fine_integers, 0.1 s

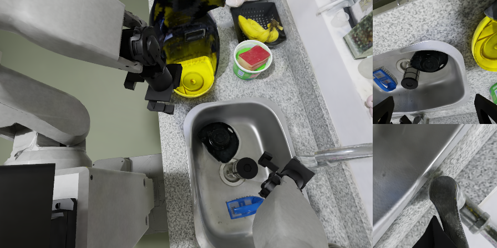R 649 32 233, 71 18 -68, 44 63 64, 0. L 274 284 354, 25 -8 -97, 32 95 0, 89. Base. Camera 284 55 840, 4 29 -96, 99 -12 0
64869,3234,23349,9304,22212,6379,0,27372,28368,35424,4684,28438,-592,8924,0,0,0

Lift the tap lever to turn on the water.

65381,4007,24098,9096,22013,6620,0,27371,28369,35426,4706,28447,-588,8924,0,0,-9
